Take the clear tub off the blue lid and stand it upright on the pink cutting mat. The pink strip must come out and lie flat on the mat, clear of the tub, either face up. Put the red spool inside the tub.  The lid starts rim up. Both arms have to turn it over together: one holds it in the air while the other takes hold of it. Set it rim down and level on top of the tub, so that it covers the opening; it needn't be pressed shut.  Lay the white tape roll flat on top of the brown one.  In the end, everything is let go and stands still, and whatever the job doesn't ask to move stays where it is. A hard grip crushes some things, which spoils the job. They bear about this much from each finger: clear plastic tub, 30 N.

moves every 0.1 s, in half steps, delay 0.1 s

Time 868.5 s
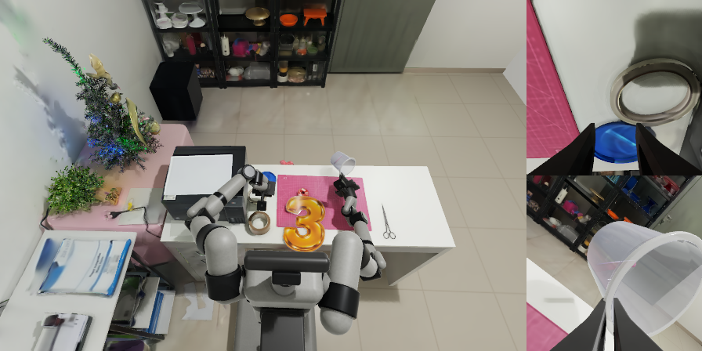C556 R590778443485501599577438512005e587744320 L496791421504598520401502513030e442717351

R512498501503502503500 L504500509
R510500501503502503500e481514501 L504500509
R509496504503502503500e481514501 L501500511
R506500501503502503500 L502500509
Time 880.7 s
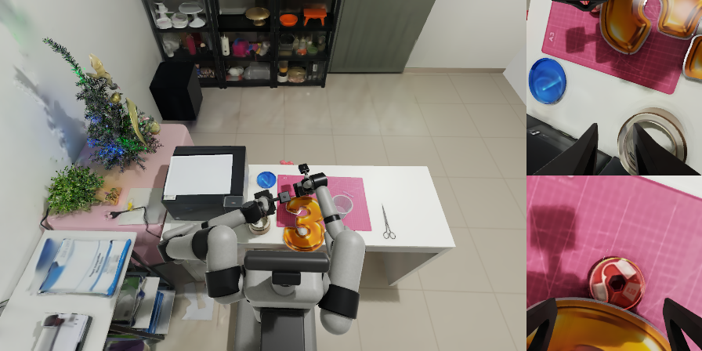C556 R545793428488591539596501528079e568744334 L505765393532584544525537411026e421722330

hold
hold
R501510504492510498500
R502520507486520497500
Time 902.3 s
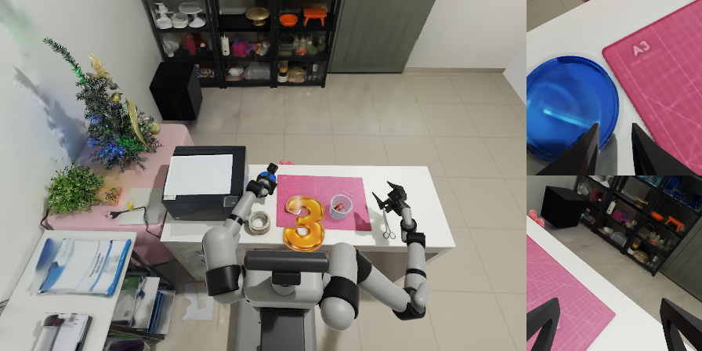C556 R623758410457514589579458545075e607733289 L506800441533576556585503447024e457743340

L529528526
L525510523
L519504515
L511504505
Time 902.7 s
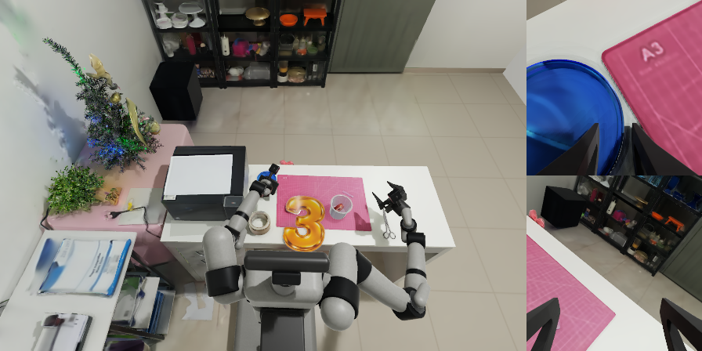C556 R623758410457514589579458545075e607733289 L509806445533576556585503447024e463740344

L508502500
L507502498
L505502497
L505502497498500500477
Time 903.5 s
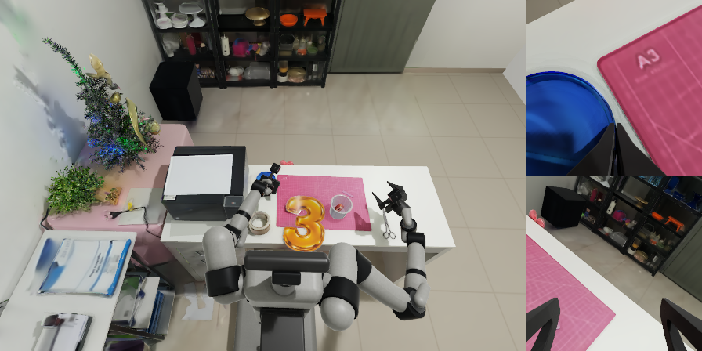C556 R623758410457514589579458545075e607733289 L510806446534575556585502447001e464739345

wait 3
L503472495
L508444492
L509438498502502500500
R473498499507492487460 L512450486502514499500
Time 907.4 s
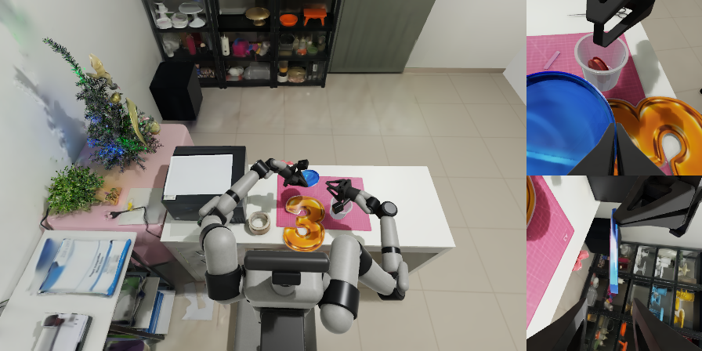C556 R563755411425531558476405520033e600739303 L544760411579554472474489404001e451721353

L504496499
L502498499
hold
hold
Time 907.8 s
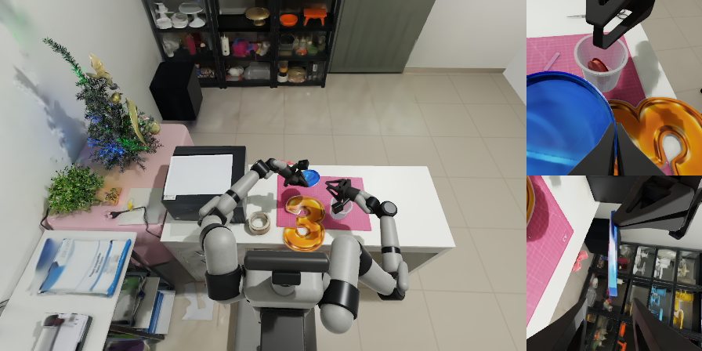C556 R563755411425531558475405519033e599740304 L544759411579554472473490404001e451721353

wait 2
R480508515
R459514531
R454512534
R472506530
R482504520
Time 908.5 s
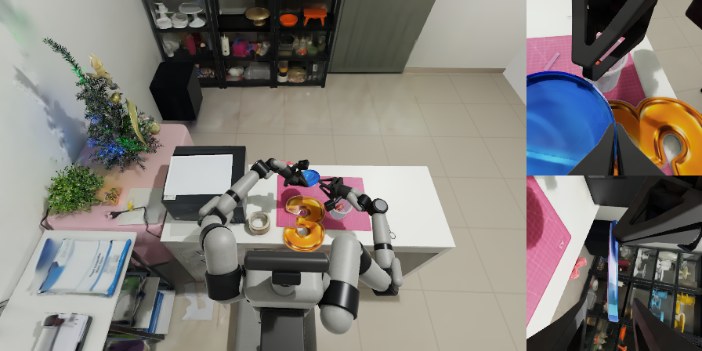C556 R556758416424532557475405519033e596742307 L544759411579554472473490404001e451721353

R486504513
R496504507
R501504502
R502502500500500500467
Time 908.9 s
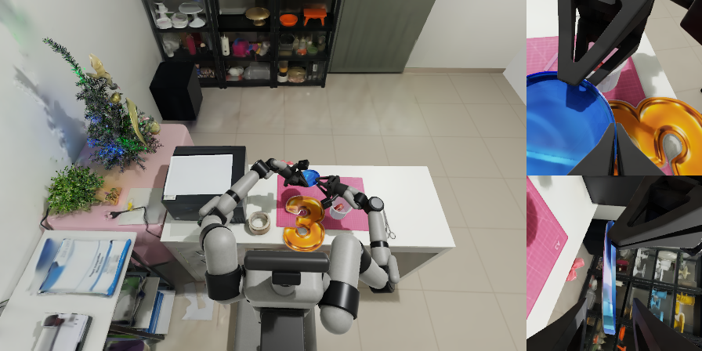C556 R553758418425531558475405519033e595742309 L544759411579554472473490404001e451721353

R502502500500500500467
R502502500500500502481
R502500500500500502494
R502500500500500502494
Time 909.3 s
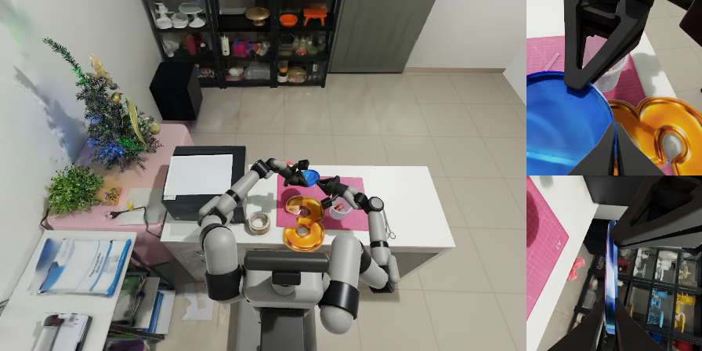C556 R554759418425532558475405519007e595742309 L544759411579554472473490404001e451721353

R502500500500500500494
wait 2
L500498500500500500520
L502498500500500500520
L502500500500500500515
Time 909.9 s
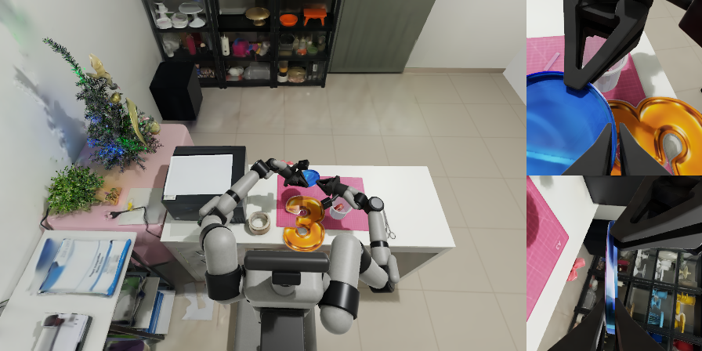C556 R554759418425532558475405519007e595742309 L544759411579554472473490404012e451721353

hold
hold
hold
hold
L477482509500498500540
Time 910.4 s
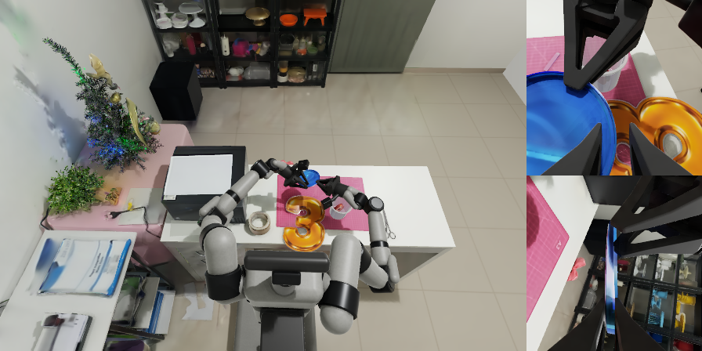C556 R554759418425532558475405519007e595742309 L544759411579554472473490404020e451720353

L451468514500496500540
L449470516500496500536
R528504488498510510494 L445484513501484502516
R555508477495520519494 L450488502501476502506
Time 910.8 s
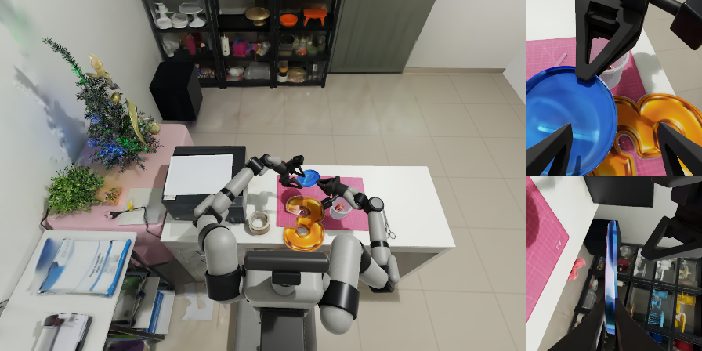C556 R554758418425530558477405519007e595743308 L538753414580554475476492403067e446719352

R556518475492520516494 L454494501501478502500
R549524471490518516494e510502453 L446506501501474504500
R557512471493520521494 L444500500501468504500
R558510476494518517494 L451498498501474502500
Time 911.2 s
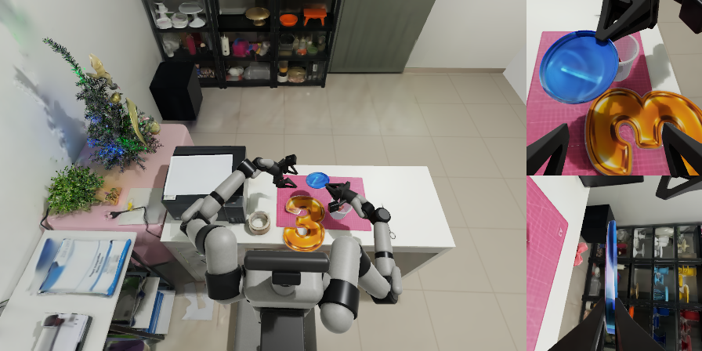C556 R566759414430523568492404525007e596744300 L531750413583555490491495401069e436719347

R553520472492518516494 L448500501501474502500
R559518472491520520494 L445500498501470502500
R554516475492518516494 L451502498501474504500
R552516474492518516494 L451502498501474504500
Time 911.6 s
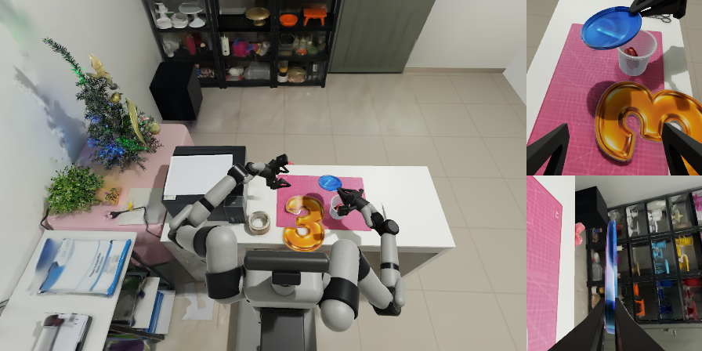C556 R577761410437518576509405529007e596745292 L522747413583555506509498400069e427719341

R563516471491522520494 L447498497501470502500
R554518473492518516494 L452500496501474502500
R525520484468514545494 L446504494501472504500
R508512494445516579494 L437498494501466504500
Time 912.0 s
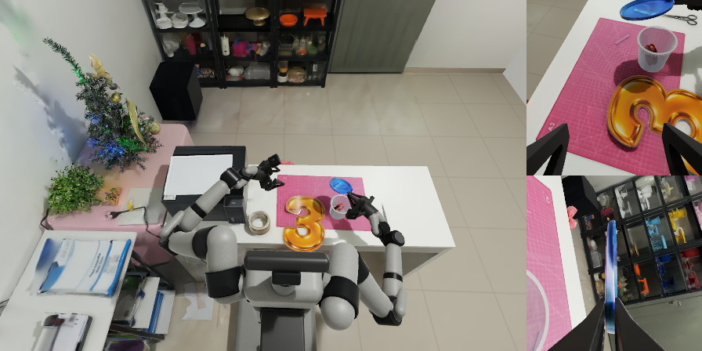C556 R588762406445513583529410533007e595745285 L514744413580555523527501404069e421719335

R493508494436512591494e516480463 L455502497501476504500
R488512491437510591494e511484466 L481516495497492503500
R492512492436510589494 L493516494
R494506492437512591494 L493512496
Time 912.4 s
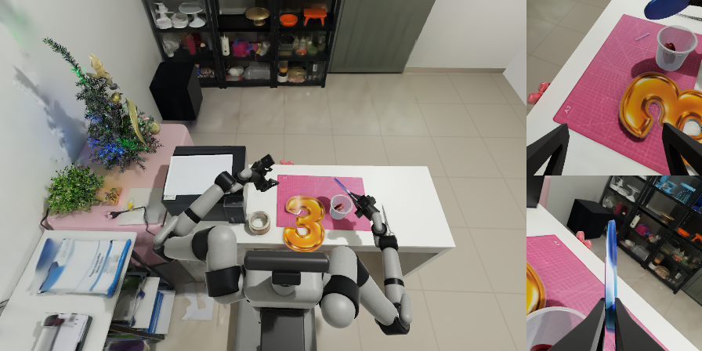C556 R590763406446514583577467555007e597743279 L508742413576555534538503408069e418720330

R491502494439512592494 L492512498e492486498
R491502496440512590494 L492512498e492484498
R494498499440514590494 L493504502
R500490502442516590494 L497492505
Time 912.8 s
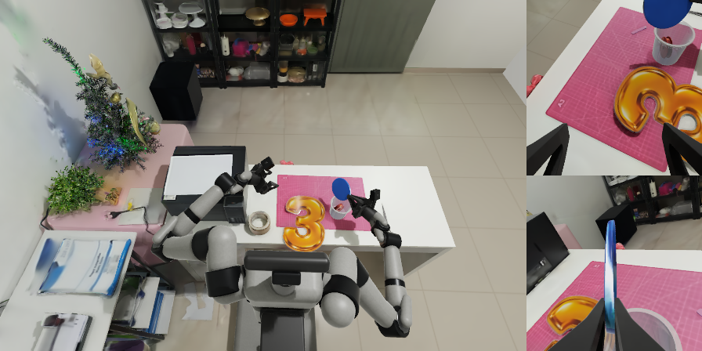C556 R588765405444515581573555540007e596744280 L508745412576557532539501408069e417719330

R505492503442518590494 L500496502
R505496503441516592494e456540559
R508500492458504561494e478520546
R510504484478492531494
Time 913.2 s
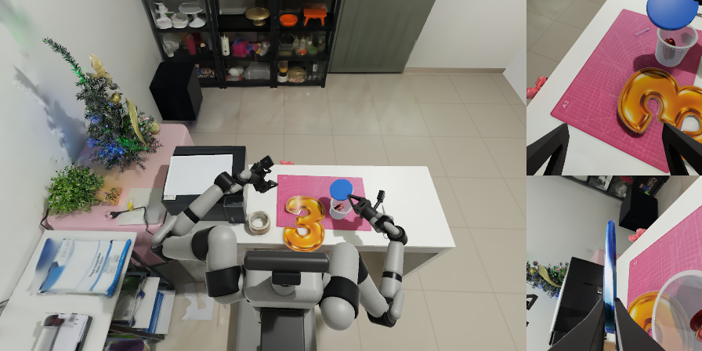C556 R589765404444515581534594506007e593748287 L507744413575557533539502408069e417718330

R517514475481486516494 Le495486503
R519518474480484515494 Le495484503
R515516475479484517494
R516512479482488514494
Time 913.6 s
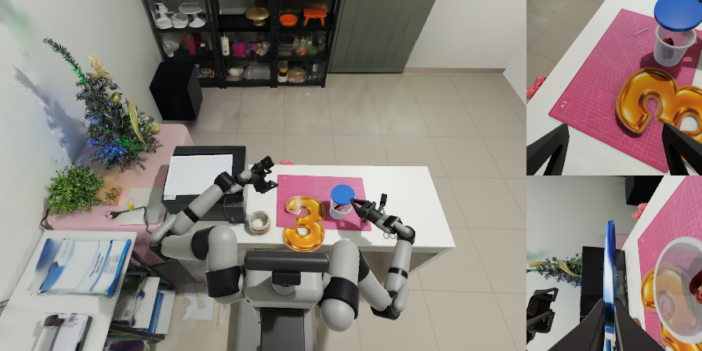C556 R592768399434517573518598494007e596745291 L508744412576557533539502408069e416716331

R512508485487492509494
R506510493495496505494
R500512498
R496514499
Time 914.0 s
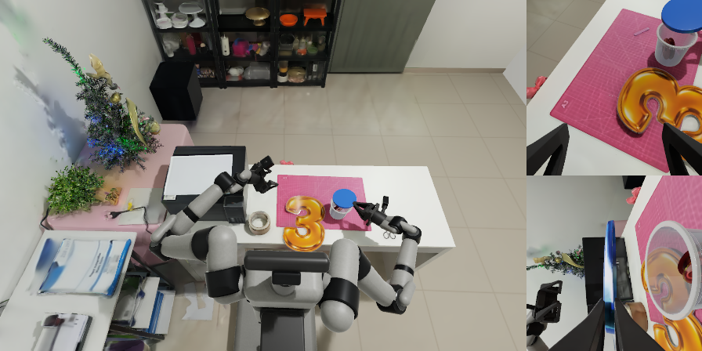C556 R594770397430519569513598487007e599742294 L507744413575557533539502408070e416716331

R496512499
R496512501
R498510501e509490498 Le495486503
R498510501e511488497 Le495484503
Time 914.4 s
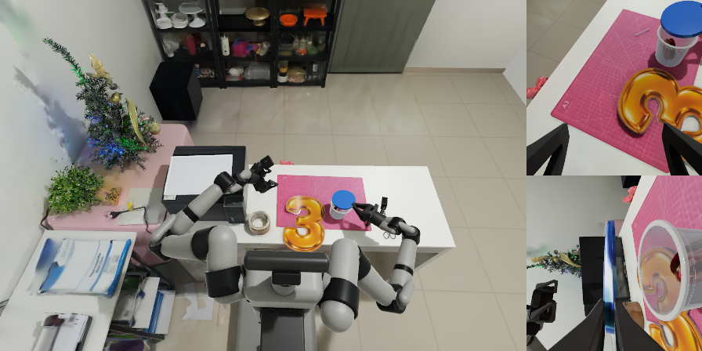C556 R593773397429518568513598487007e599742295 L508744413576557533539502408070e416716331

R502508499
R502506499
R501508496
R500506498
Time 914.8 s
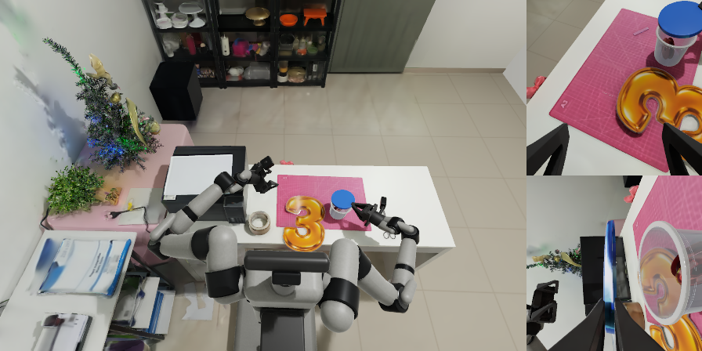C556 R593773397429518568513598488007e600740295 L508745412575557533539502408070e416714331

R500504498
R500504498
R500504498
R500504498
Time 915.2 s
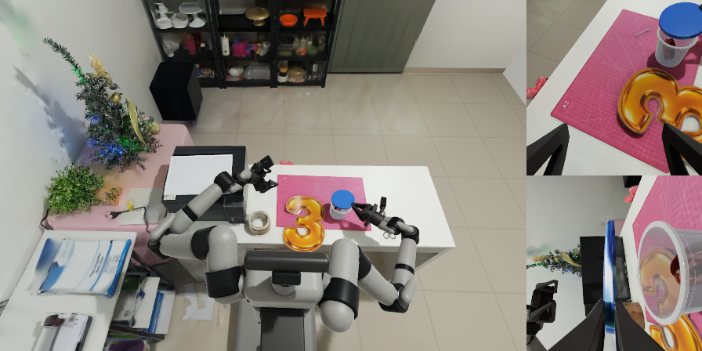C556 R593773397429518568513598488007e600740295 L507744413575557533539502408070e416714331

hold
hold
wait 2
R499520504
R500538508
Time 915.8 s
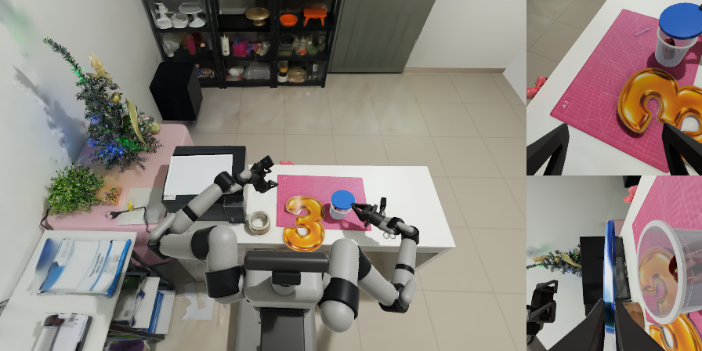C556 R593775397429518568513598488007e600740295 L507744413575557533539502408070e416714331

R500538508
R501520511
R500512508
R499512504
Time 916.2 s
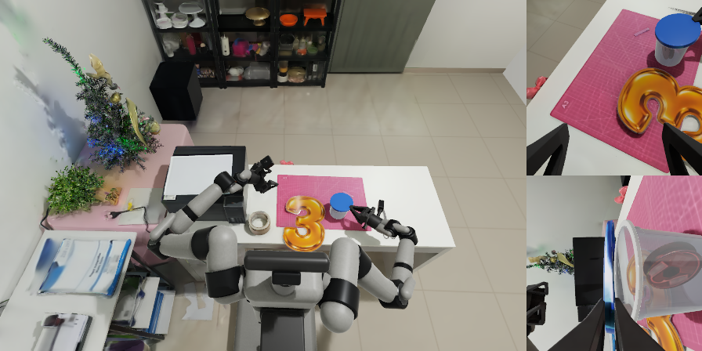C556 R593782398429518568513598487007e601740297 L508744413575557533539502408070e416714331

R499502504e506492501
Re506492500
R511500490
R521500483
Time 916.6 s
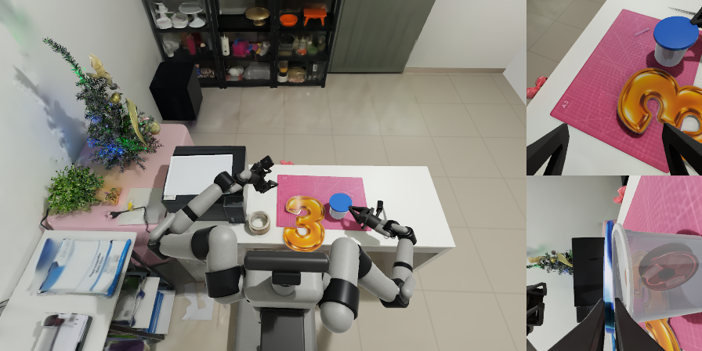C556 R593783398429517568512598488007e601739297 L507744413575557533539502408070e416714331

R519502482
R514502487
R506502493
R503502497
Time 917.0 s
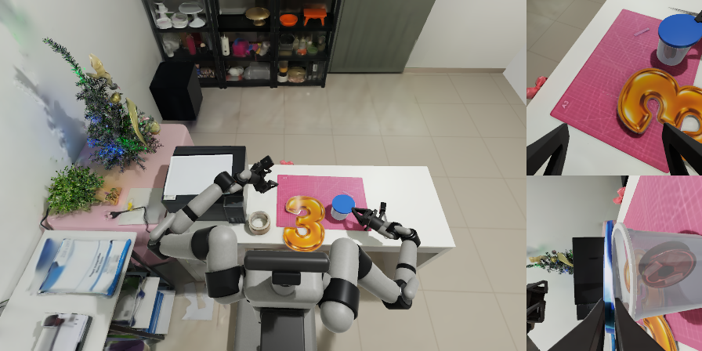C556 R595782396429517569512599488007e602738296 L507744413575557533539502408070e416714331

R503502497499500498514
R503502497498500500508
R500500498498500500506
hold
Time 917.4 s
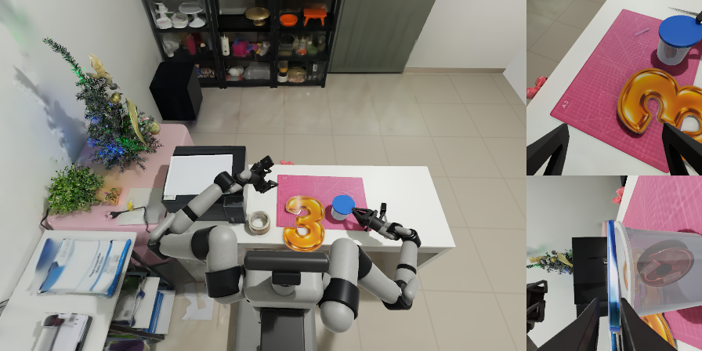C556 R596783395429518569512598487015e602738296 L507744413575557533539502408070e416714331

hold
hold
R508498494
R516496486
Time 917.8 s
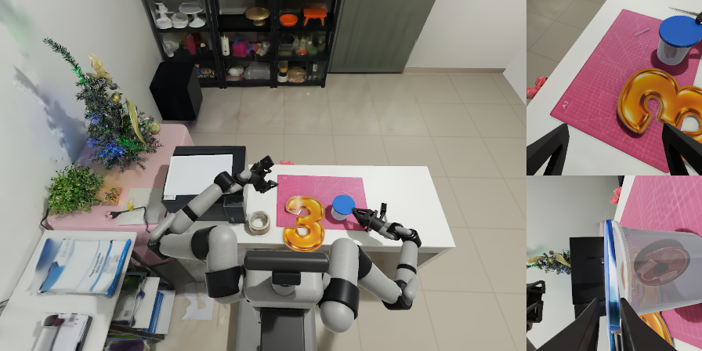C556 R596783395430519568513598487015e603738296 L507744413575557533539502408070e416714331

R519496480
R520498478
R520486476
R525470475e518478478
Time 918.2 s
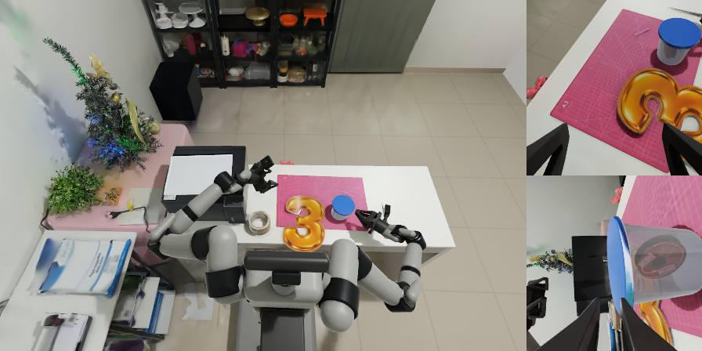C556 R600782392430518569513598487015e604736294 L507744413575557533539502408070e416714331

R525448473502500500540e522472471
R526440471500498498540
R515466481498498500532
R500496492498498500512
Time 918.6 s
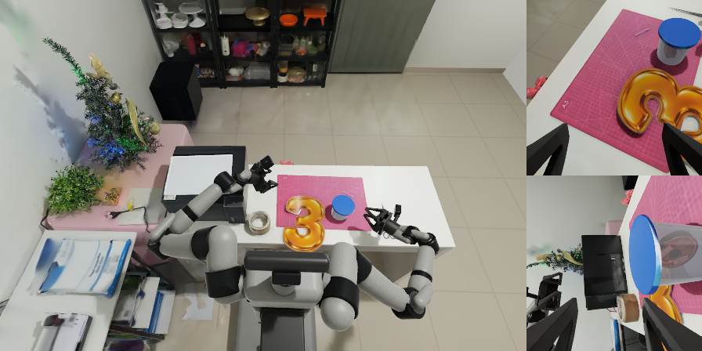C556 R606771387430518569514598488052e607733289 L507744413575557533539502408070e416714331

R495506495
R495504497
R496500499
hold
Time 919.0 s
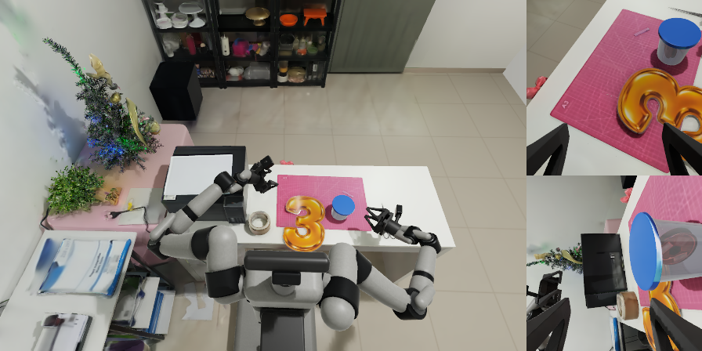C556 R606771387430519569514598488059e607732288 L507744413575557533539502408070e416714331

hold
hold
hold
hold
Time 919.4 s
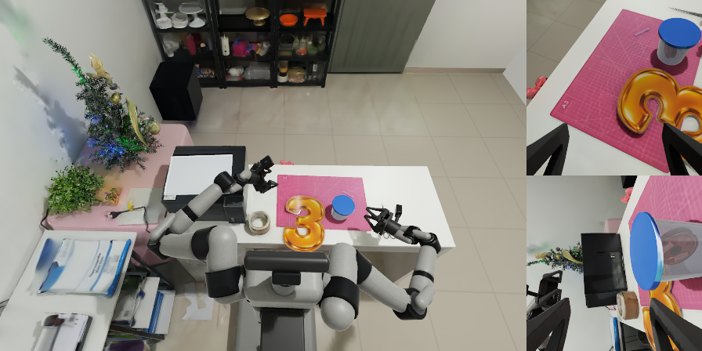C556 R606771387429518568514598488059e607732288 L507744413575557533539502408070e416714331

hold
hold
hold
hold
